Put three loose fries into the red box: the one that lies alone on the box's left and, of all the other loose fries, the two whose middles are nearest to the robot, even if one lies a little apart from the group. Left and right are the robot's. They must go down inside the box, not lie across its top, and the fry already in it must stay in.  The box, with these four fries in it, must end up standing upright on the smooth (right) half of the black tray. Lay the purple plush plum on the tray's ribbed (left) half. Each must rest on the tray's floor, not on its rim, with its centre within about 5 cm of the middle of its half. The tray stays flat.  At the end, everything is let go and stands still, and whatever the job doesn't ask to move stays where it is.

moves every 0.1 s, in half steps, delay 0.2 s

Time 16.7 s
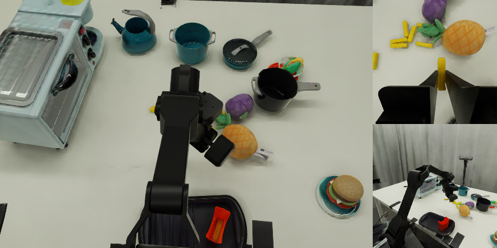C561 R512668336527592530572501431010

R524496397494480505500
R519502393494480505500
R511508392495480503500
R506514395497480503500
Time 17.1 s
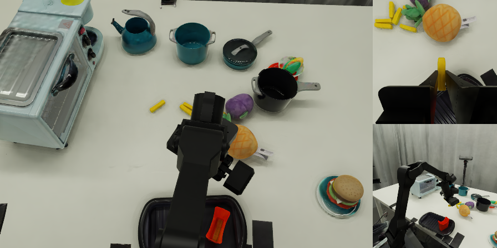C561 R517666316520594529580501440010

R499518403497482503500
R496520413497484501500
R491520428499486502500
R493516450499490502500
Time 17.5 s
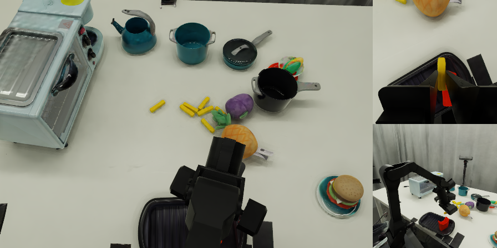C561 R518669296514595529587502451010

R496508472500494500500
R498504487
R499502496
hold
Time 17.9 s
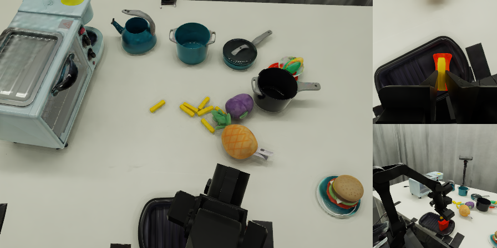C561 R517671287512595530590503457010

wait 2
R503510499
R505520497500498500500
R508522496500496500500
R507522498500494500500
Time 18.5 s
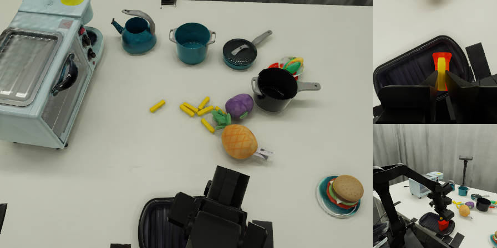C561 R517672286512594531590503457010

R503524497
R501524496500496500500
R503522499
R502524501
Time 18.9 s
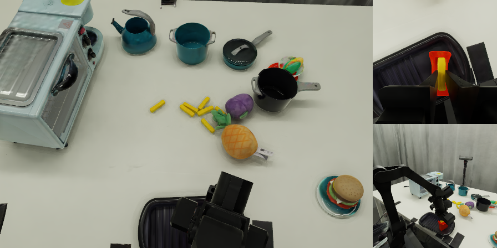C561 R518677286511594531591502460010

R499518502
R498512499
R500504500500500500506
R500502500499500502506
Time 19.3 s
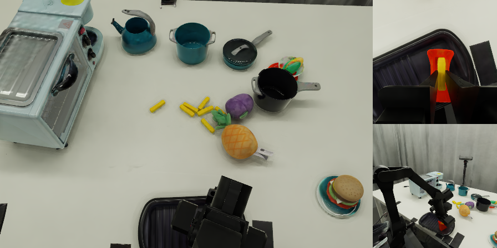C561 R518680285511594531592502460010

hold
hold
hold
hold
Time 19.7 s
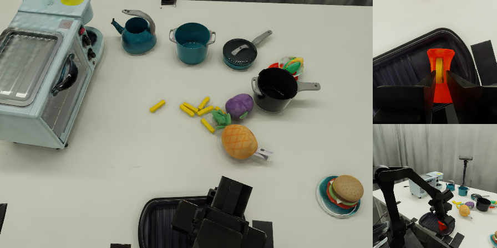C561 R518681285511594531592503460016

R500464500
R498430499
R487410527501500498510
R475410553500500500510
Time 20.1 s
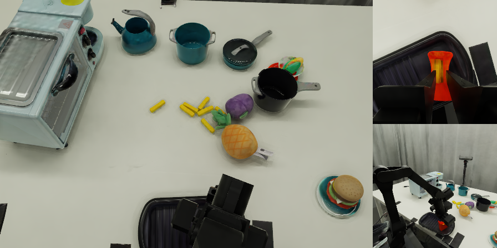C561 R518674285510595531592503460016

R482442543503500499505
R494482513
hold
hold
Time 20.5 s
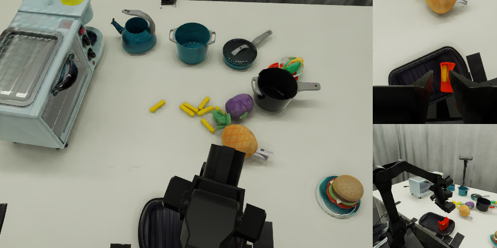C561 R515663292511594531592503460026

hold
R500500506
R501498523502504501500
R501494551504510499500
R499492577507514498500
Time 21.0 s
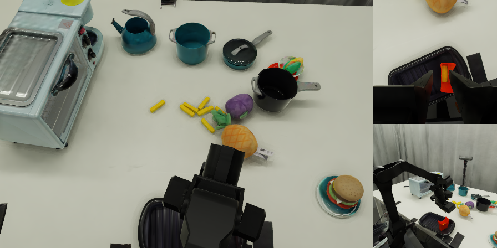C561 R515663293511594531592503460026

R493492601511516497500
R486496617513518498500
R477502631515522500500
R466508640518524502500
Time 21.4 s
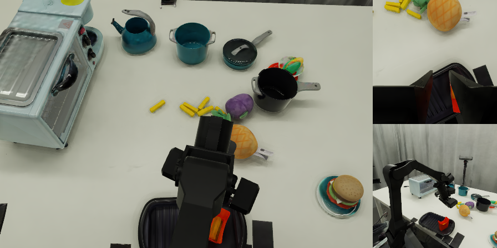C561 R514662310515593535588504452026

R451518642520524502500
R441526641522524505500
R431536633521524507500
R424542621523524507500
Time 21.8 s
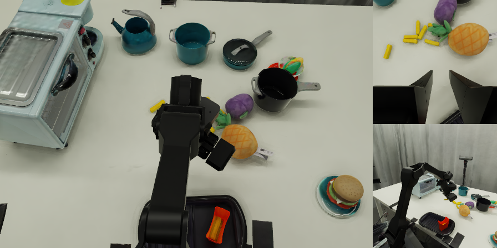C561 R506665338521588543579511440026

R418544606523522507500
R419546590520518509500
R427542571518516508500
R436538555514514509500
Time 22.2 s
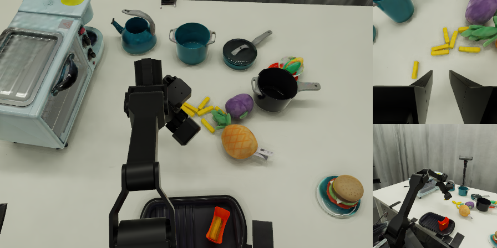C561 R491674361524582551568524431026

R454528538510510507500
R472516521507506504500
R489506507
hold
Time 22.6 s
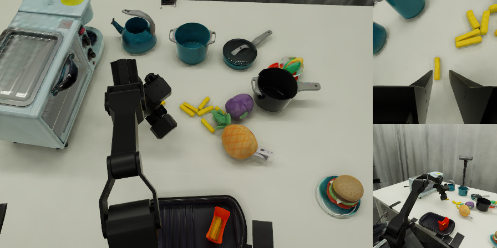C561 R480681371525579556561533428026

hold
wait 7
R500510506497498501500
R501522511496498505500
R505528512496498505500
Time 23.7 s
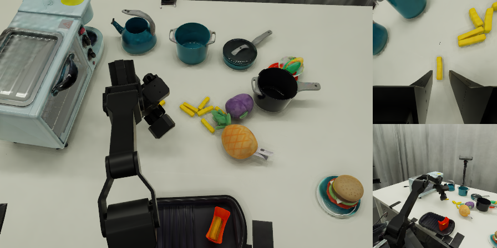C561 R479682372525578557560534427026

R502528513496498505500
R500526513
R498528512
R498520508
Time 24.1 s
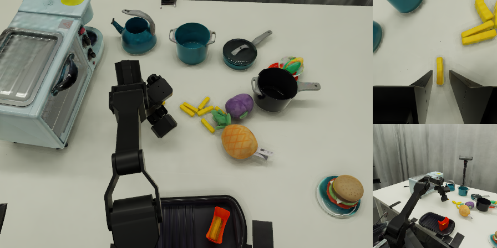C561 R480688374522581555559534427026

R501512504
R501504503500500500482
R498504499500500500482
R500504500498500499495
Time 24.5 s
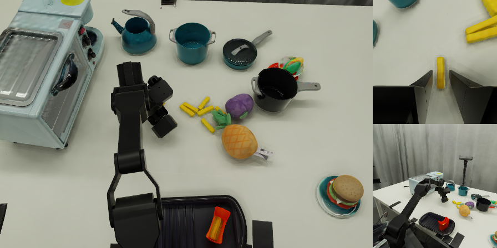C561 R480690376522581555559534427014

hold
hold
hold
R500480487
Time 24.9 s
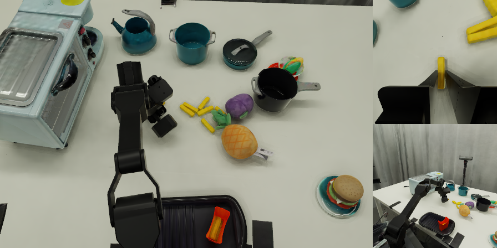C561 R480690376522581555559534427010

R500458479
R509430459
R519412445
R531414428
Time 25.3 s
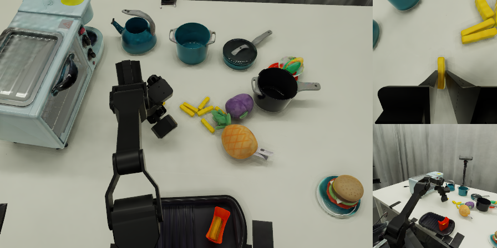C561 R480683371522581554560533427010

R536426419
R525460449
R507484485
hold
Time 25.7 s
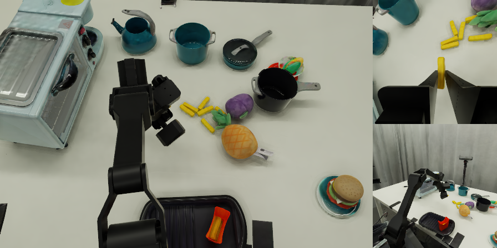C561 R486670359522581555559534427010

hold
hold
hold
hold
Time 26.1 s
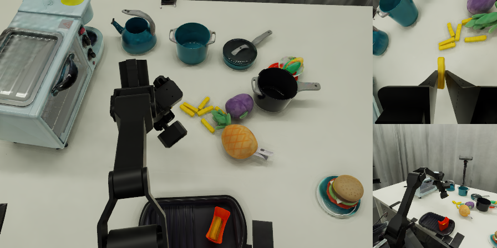C561 R487669358522581555559534427010

hold
R506498495
R521494479497496497500
R544488459492490493500
R565484439486486491500
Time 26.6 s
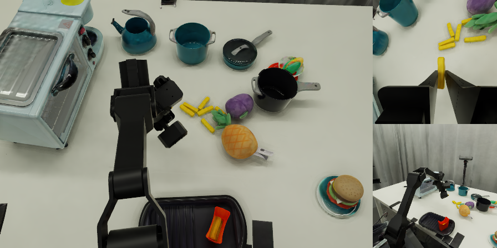C561 R487669357522581555560533427010

R577480417485482489500
R581480398485478489500
R580486381482476490500
R575492369482474490500
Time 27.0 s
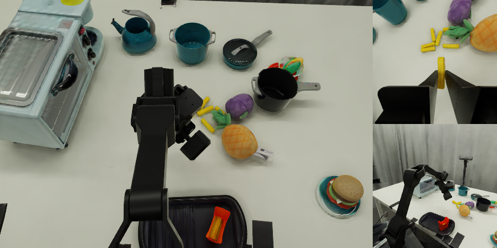C561 R502665341521585549571521433010

R563498361482474490500
R549508358482474492500
R537514363485474493500
R524518371487474496500
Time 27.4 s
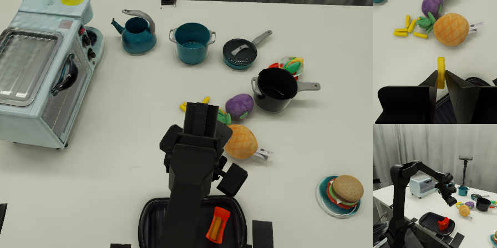C561 R514664317519588543581510443010

R513524387489478496500
R504522407492482498500
R501518431494486498500
R498512460496492499500
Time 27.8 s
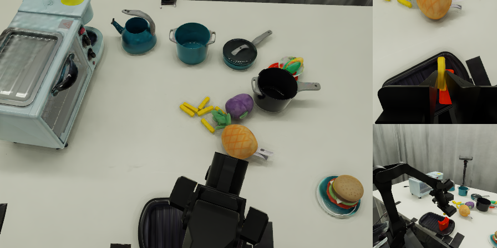C561 R518668290514592537591503458010

R499502485
hold
hold
hold
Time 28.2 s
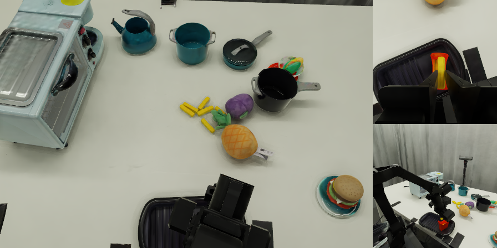C561 R518669285513592537592502461010

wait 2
R500510500502500501500
R500522500
R499526502504500499500
R500528500
R501528498503500499500
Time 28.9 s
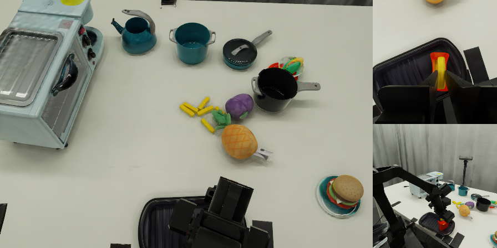C561 R518672285513592538592503461010

R500526500
R500526500
R500526500
R500518500
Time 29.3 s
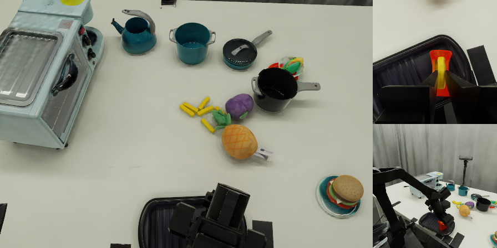C561 R518677285514591540592503461010

R498514499
R500506500502500501506
R500502500500500500506
hold
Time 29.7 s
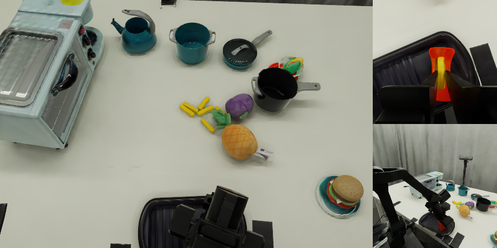C561 R518680285514591540592503461011

hold
hold
hold
R501466498
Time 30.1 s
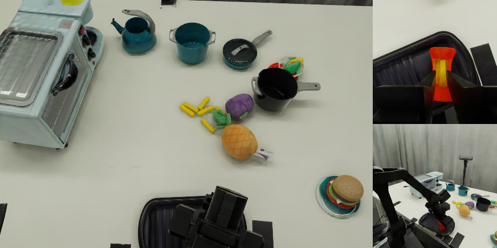C561 R517680285514591540592503461017

R501432498
R499410531504514499540
R493408561505530497540
R496442547505524497534
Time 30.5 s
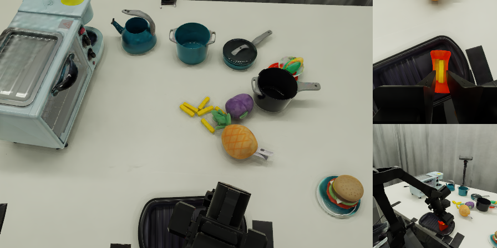C561 R517670287515591539591503459031

R500482515501508498512
hold
hold
hold
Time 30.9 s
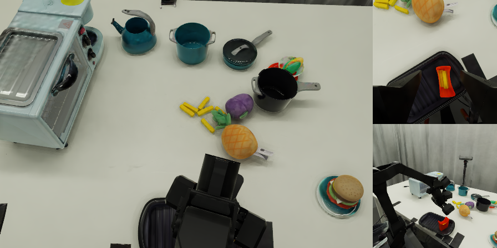C561 R518663293521590539586502449064

hold
R500500506
R505498525500506500500
R506494552502510501500
R509494576504514499500
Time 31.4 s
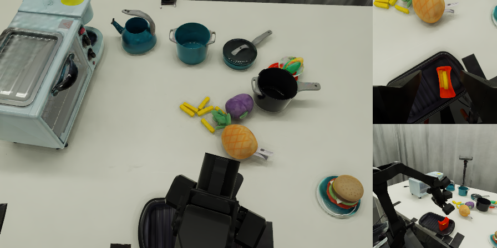C561 R518663294521590539586502449064

R510498595505518497500
R505508611507520498500
R501516622509522497500
R496530627509522497500
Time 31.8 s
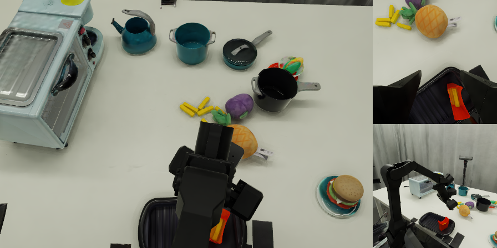C561 R520663313526589538579503439064

R487538626509522497500
R482550618511522499500
R477552606511520497500
R476554589511518499500
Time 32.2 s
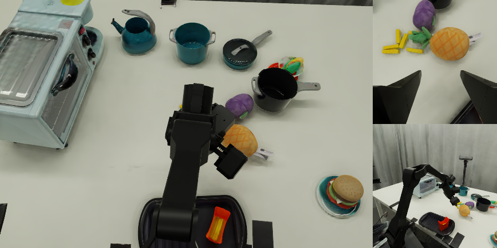C561 R518670335533586539570505429064

R478548571509516499500
R480538550507510498500
R488522530505506497500
R496508513
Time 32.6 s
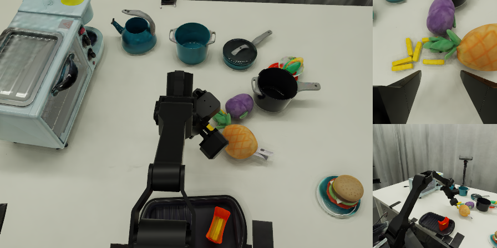C561 R514681352539583540562509422064

R501500504
hold
hold
hold
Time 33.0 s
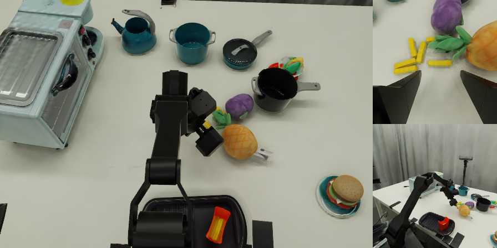C561 R513683355540582540560509421064

R503508503
R508514507
R510520509
R512520510
R512520510
R510520509
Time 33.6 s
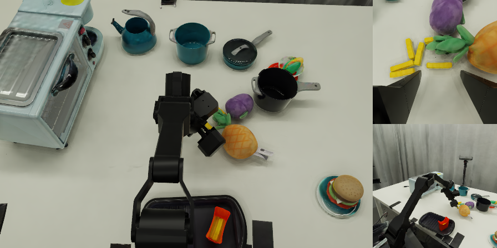C561 R515686356540582540560510420064

R510520509
R510520509
R506516508
R505510506
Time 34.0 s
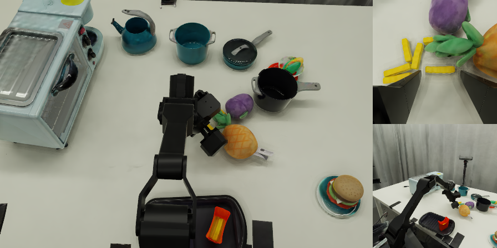C561 R516690358540582540560510420064

R503504503502502501481
R502502501500502500481
R500502500500500500494
hold
